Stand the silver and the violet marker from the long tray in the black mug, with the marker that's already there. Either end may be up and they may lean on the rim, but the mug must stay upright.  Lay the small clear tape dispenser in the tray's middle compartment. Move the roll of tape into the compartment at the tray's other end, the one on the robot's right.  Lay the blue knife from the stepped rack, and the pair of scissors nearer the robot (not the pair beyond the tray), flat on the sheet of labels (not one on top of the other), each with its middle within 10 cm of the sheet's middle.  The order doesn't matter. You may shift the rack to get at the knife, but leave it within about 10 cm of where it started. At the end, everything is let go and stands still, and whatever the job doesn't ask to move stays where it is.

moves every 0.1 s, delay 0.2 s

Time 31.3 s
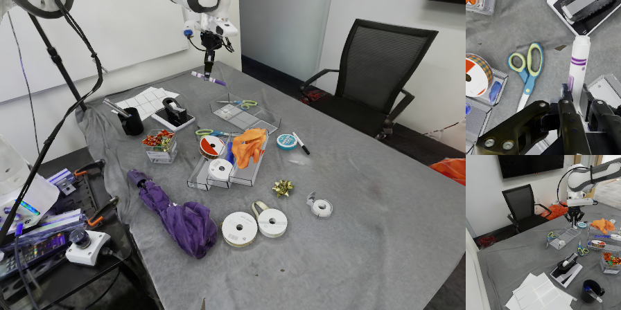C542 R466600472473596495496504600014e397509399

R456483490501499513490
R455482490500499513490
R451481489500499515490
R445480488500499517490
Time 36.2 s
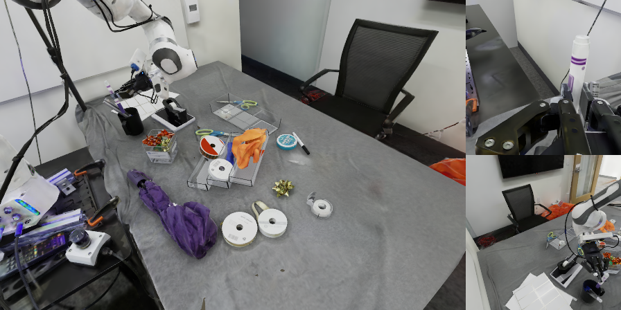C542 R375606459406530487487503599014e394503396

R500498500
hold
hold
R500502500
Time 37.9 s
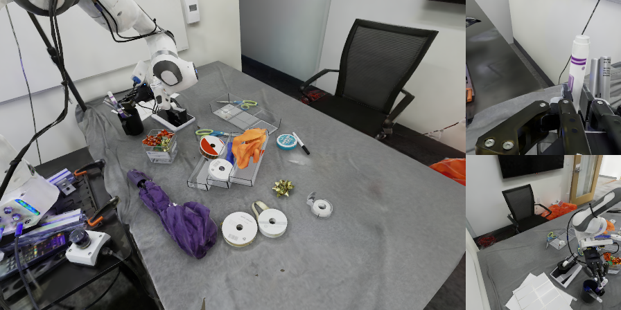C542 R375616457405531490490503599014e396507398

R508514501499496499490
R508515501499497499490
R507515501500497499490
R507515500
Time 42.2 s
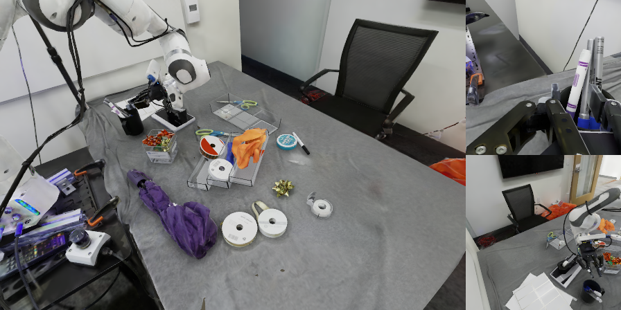C542 R389616459406532487488505599039e400513398

R549471496499505476500
R547487496499506475500
R536502498499505480500
R534513498499505480500
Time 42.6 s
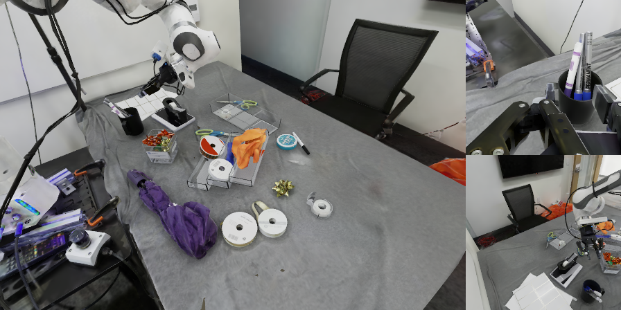C542 R405604459413549491494507600044e397505394

R535521497499505480500
R530520498500505481500
R532518497500505480500
R535517497500505479500
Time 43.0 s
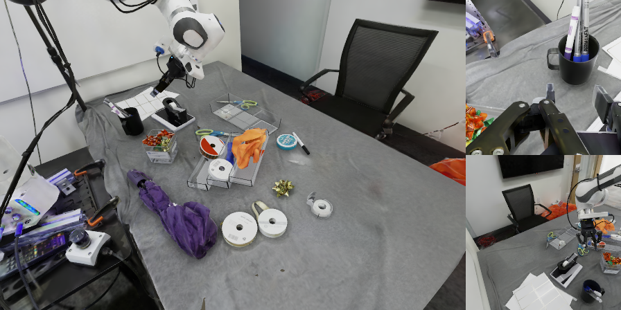C542 R418606458424564494500509600044e395502392

R531514496500504481500
R533513496500505480500
R536515496499505478500
R531513496499504480500
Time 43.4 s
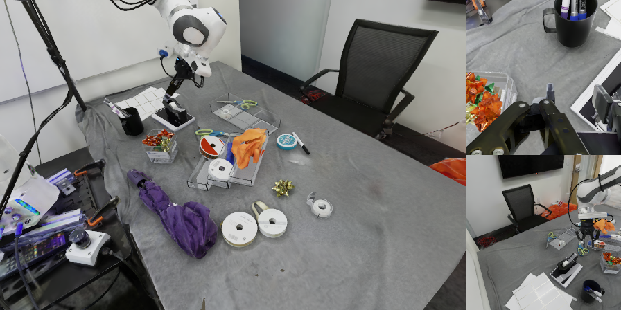C542 R430611458436577497507509599044e394500392

R532513495499504480500
R535514495500505479500
R531513495500504481500
R533513494500504480500
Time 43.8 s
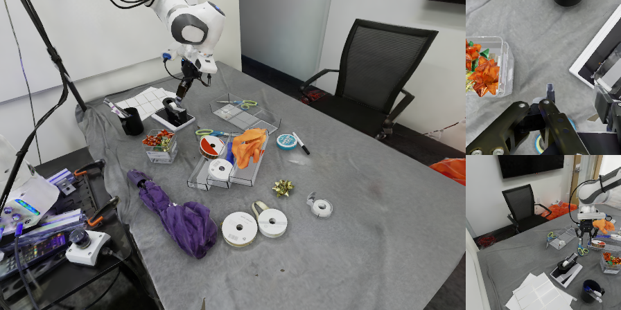C542 R441615457451587499514509599044e392499392

R536514494499504479500
R531512495499504481500
R532512495499504480500
R535514495499504479500
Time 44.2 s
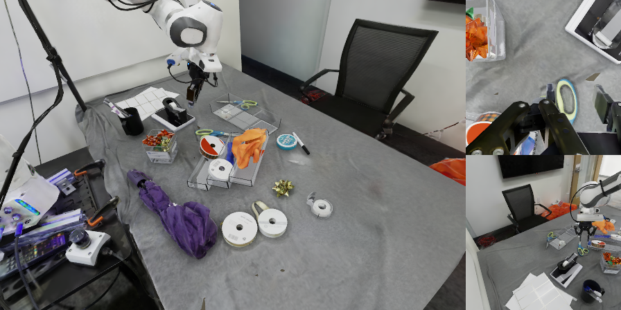C542 R453619456468595500520507598044e391498392

R531513495500503481500
R529520495500502485500
R529528496500502488500
R532536496500502489500
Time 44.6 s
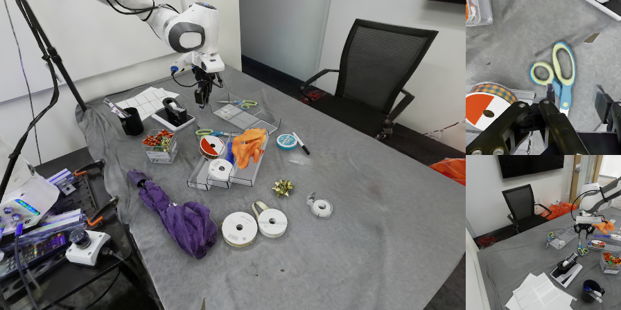C542 R464623456486599500526504597044e391499394

R525531498500501491500
R525534500500500493500
R527535503500499493500
R527533504500499494500
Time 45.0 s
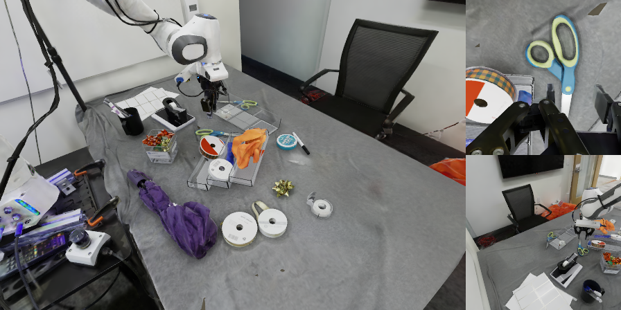C542 R470630453493600500528502596044e393501395

R524536504500499495500
R519536504500499495500
R516534504500499496500
R513530504500499496500
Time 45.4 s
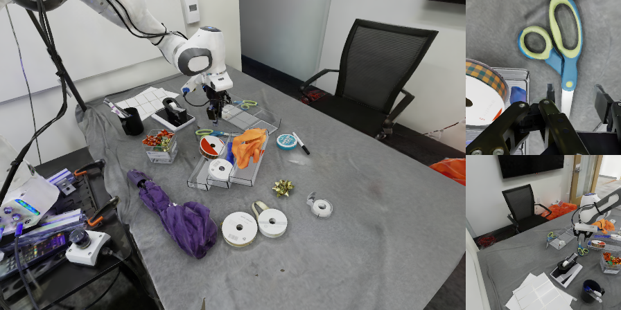C542 R476641453496600499529502596044e397508398

R511524503501499497500
R509519503501498497500
R509513503501498497500
R507510503501498497500
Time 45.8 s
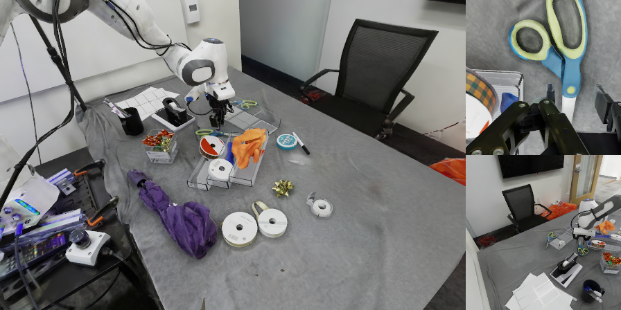C542 R477648453497600499529502596044e399514400

R506510502501498497500
R505509502501498497500
R504509501501498497500
R504509502501498497500
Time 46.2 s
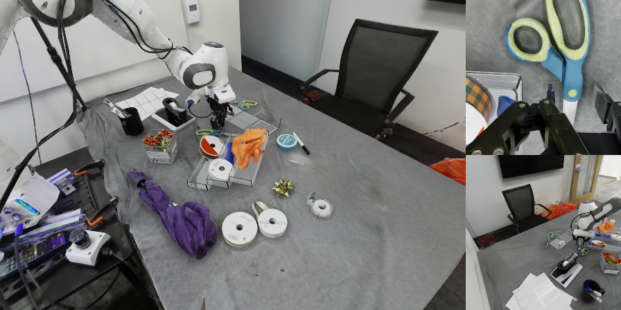C542 R477652453497600498529502596044e400516401

R504509502501498497500
R504510502501498497500
R504508502501498497500
R504506502501498497500
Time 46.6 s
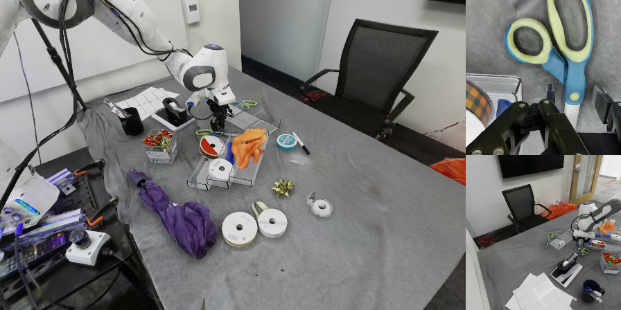C542 R477653453497600498529502596044e400517401

R504504503501498497500
R505503503501498497500
R505503503501498497500
R504503503501498497500
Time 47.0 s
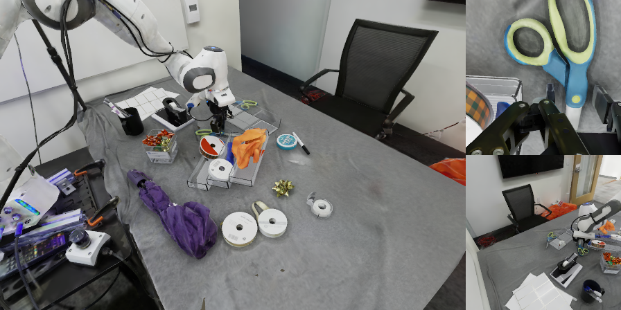C542 R477655452497600498529502596044e401518401

R503503502
R501502501
hold
hold
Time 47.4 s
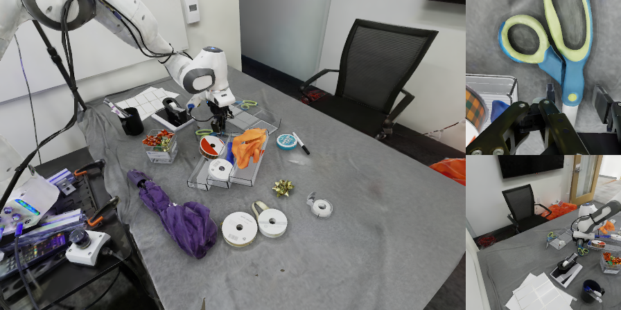C542 R478655453499600499529501596044e401518402

R500500497
R500500497
R500500498
hold
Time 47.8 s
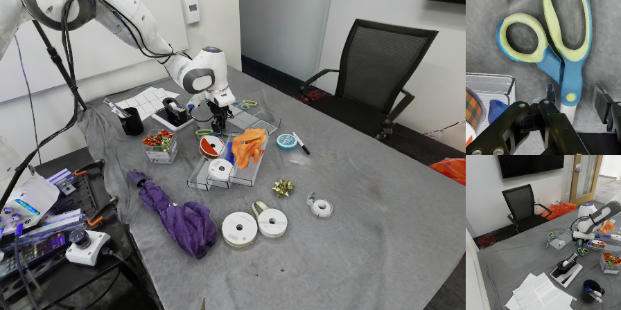C542 R478655454500600499528501596044e400518402

hold
hold
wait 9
R498500499500501501460
R498500499500501501460
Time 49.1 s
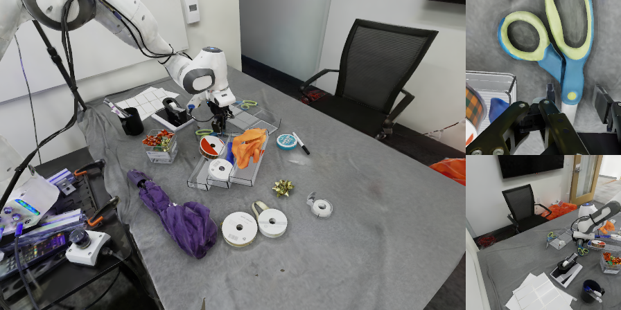C542 R479655453500600499528501596044e400518402

R498500499500501501460
R498501498500501501469
R497502498500501501478
R497502499500500501479
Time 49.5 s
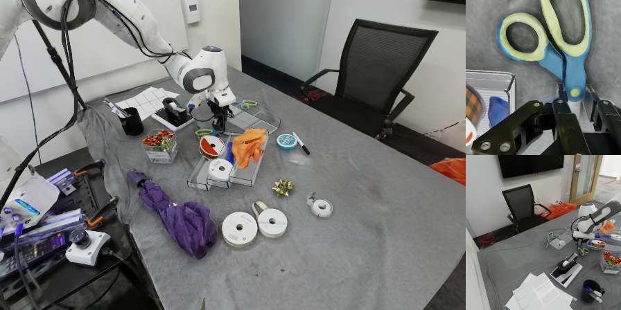C542 R479655454501600499528500596023e400518402

R497502499500500501479
R497502499500500501479
R497502499
R497502499
R497502499
R497502499
R497502499
R497502499
R497502499
R497502499
R497502499
R497502499
R497502499
R497502499
R496493498
R495485497
R495467497
R496450498
R495434501
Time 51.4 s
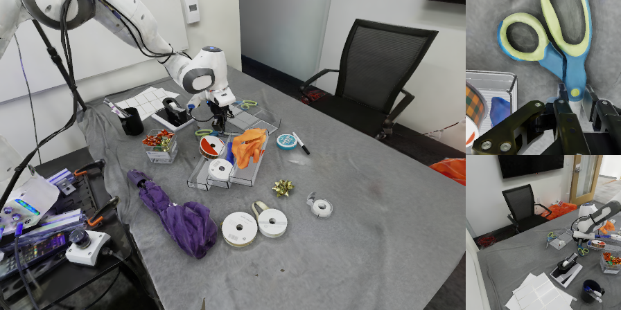C542 R479654453500600499528501596021e400517402

R492424502
R481420509500497501490
R471421515499494501490
R462441520499492501490
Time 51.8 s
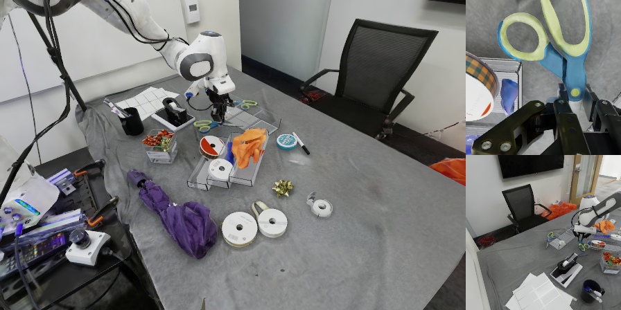C542 R479640454501600500528500596021e396509399

R457460523498490501490
R456476524498490500490
R468486516498492500490
R470489517499493500490
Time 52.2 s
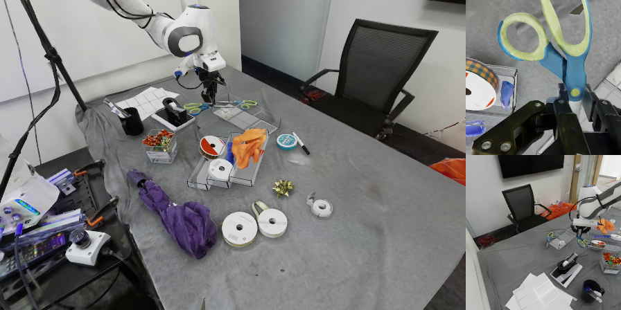C542 R469625462500600501521499598021e389500398

R471489519499493500490
R468488524500491499490
R475487520500493499490
R473487523500492498490
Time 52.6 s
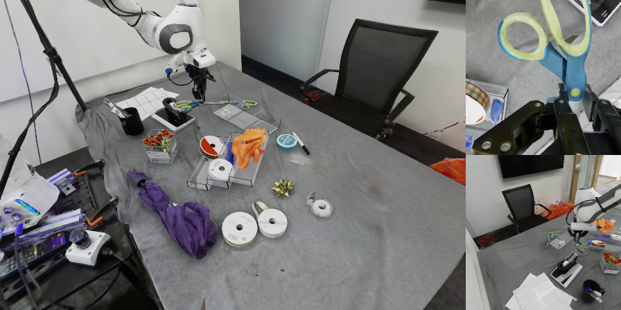C542 R460625467499600500514501599021e385498399

R472487524500492498490
R469487527500491498490
R475488522501493498490
R475488523501493498490
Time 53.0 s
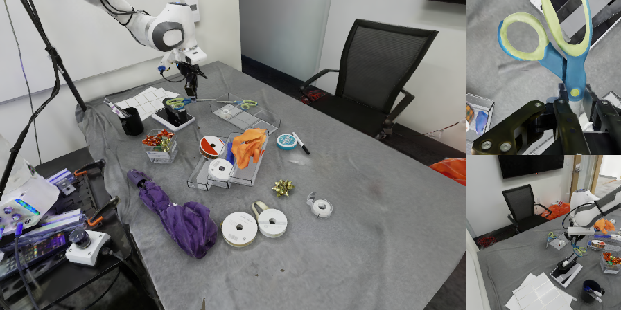C542 R450625475498600499504501600021e382497401

R474488525501493498490
R470488528501492497490
R477487524501493497490
R475487525501493497490
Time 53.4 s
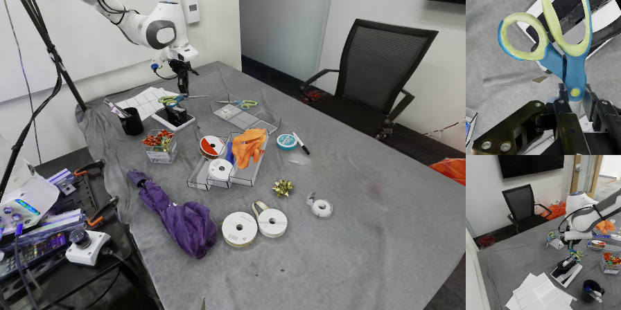C542 R440625482498600499496501600021e379497403

R474488527501493498490
R471488530501492498490
R478488525501494498490
R478488527501494497490
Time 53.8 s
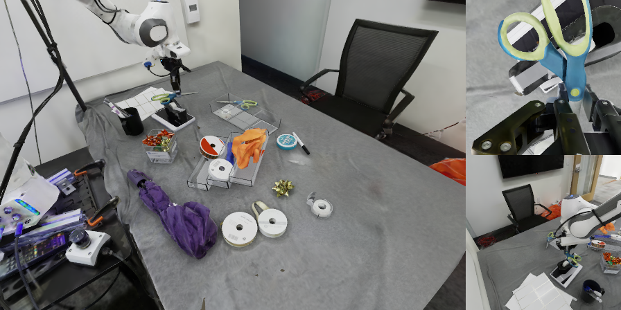C542 R431625489498600499487501599021e376497405

R477488530501493497490
R474488534501492497490
R480488530501494498490
R479490532501494498490
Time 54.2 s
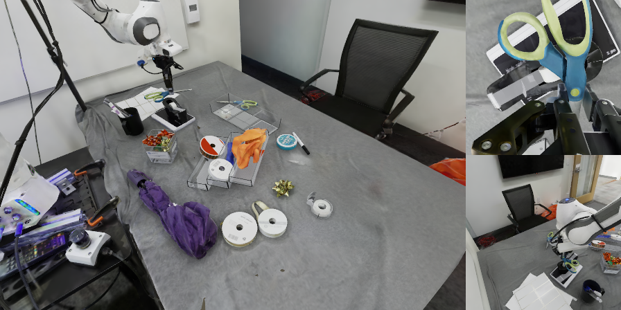C542 R421624495499600499478501598021e373497407

R479491534501494498490
R475493537500493498490
R481494532500495498490
R479494533500494499490
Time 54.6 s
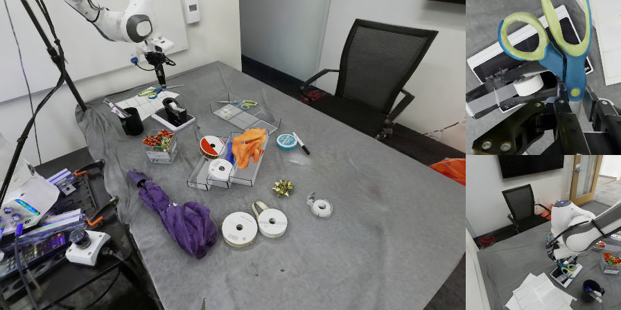C542 R413623501499600500471500596021e371497408

R478494534499494499490
R474493537499493499490
R481493532499494499490
R479494533499494499490
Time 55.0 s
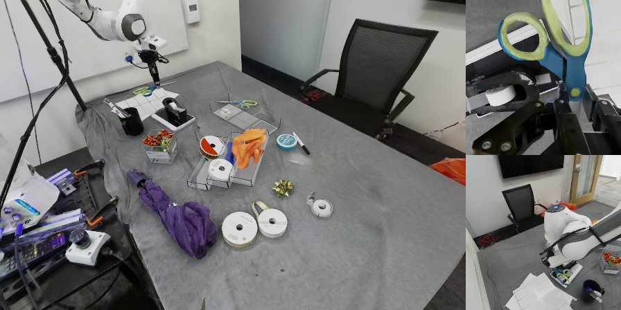C542 R403623509499600501463499593021e368499411

R478494534499493499490
R474494538499492498490
R481494533500494498490
R479494534500494499490
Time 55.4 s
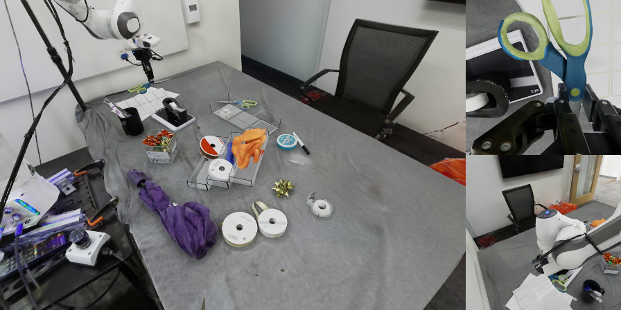C542 R394623517499600500456500590021e366502415

R478494535499493499490
R474494538499492499490
R481494533500493499490
R481502533500495499490
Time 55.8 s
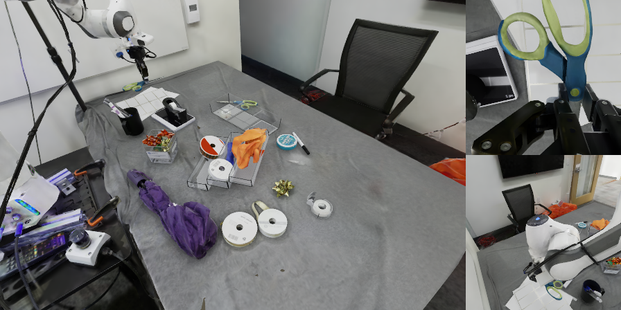C542 R385623524500600500449500586021e364505419

R482510532500496499490
R480515534499496499490
R479523534
R480529533
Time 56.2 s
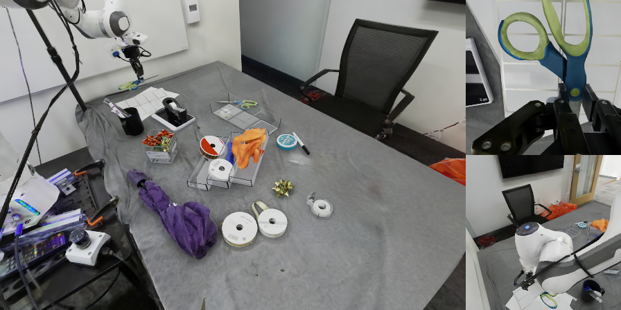C542 R376626531500600500444499583021e361511423

R484530531
R490533528
R495532525501503498490
R500523521501503498490
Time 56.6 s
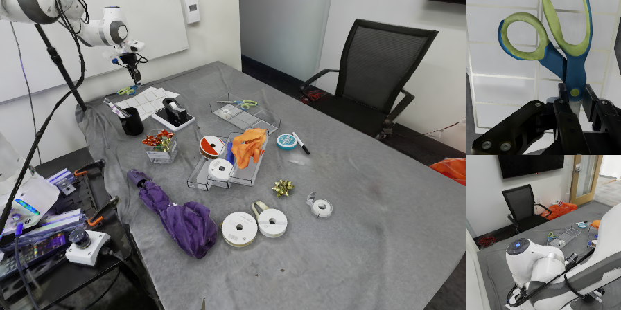C542 R368636537499600499441500581021e359520429

R504519518501503498490
R507515517502503498490
R508512516502503498490
R508509515502503498490
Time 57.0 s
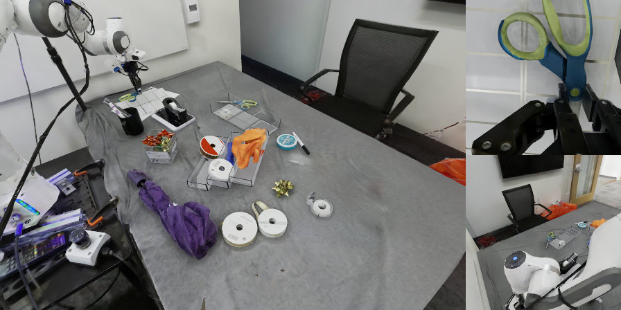C542 R365646539499600498441501581021e358529432

R507506514503503497490
R507505514503502497490
R507502513503502497490
R507502512503503497490
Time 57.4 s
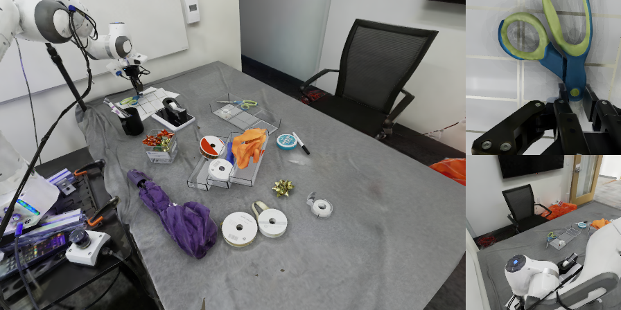C542 R366650539498600497441501581021e358532433

R507502512503503498490
R507502511503503498490
R506502511503502498490
R507500511502502498490
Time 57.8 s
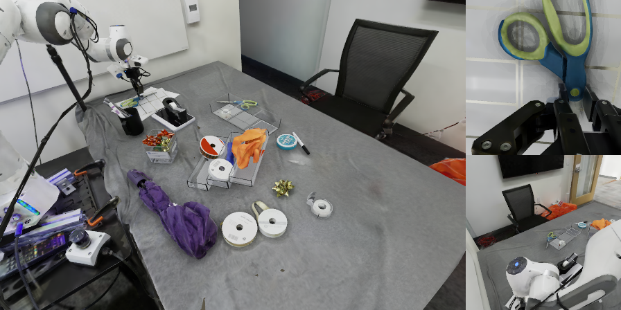C542 R366653539499600498441501581021e358534433

R507499510502502498490
R507499510502502498490
R507499510502502498490
R507499510502502498490
R507499510502502498490
R506499510502502498490
R505499508502502498490
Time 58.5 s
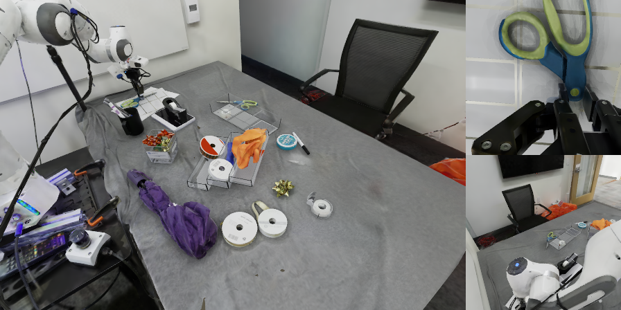C542 R366653539499600498441501581021e358534433

R503499506
R501499503
hold
hold
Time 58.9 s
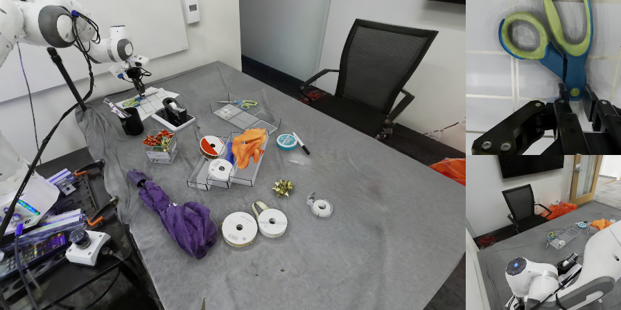C542 R367653541501600500443501582020e358536434

hold
hold
R499500499500500500522
R499500499500500500522
R499500499500500500522
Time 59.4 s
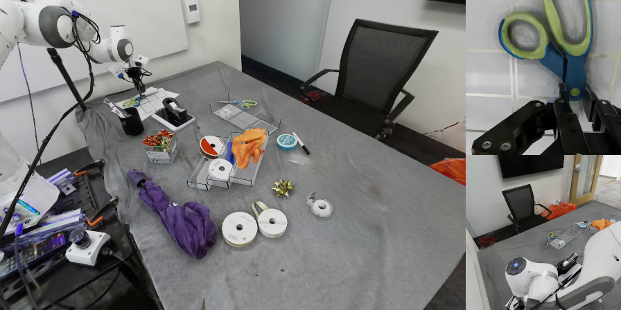C542 R367653541501600500443500582020e358536434

R499500498499500500514
R500499498499500500505
R500499498
R500499498
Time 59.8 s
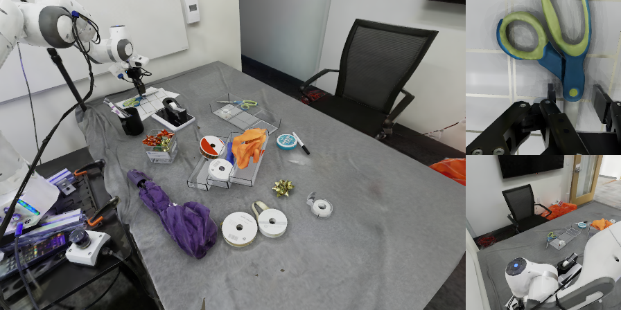C542 R367653542501600501443500582043e358536434

R500499498
R500499498
R500499498
R500499498
R500499498
R499490497
R499481495
R502463494499499500472
R505448492499498500472
R517436485499495500475
R528431477499492501485
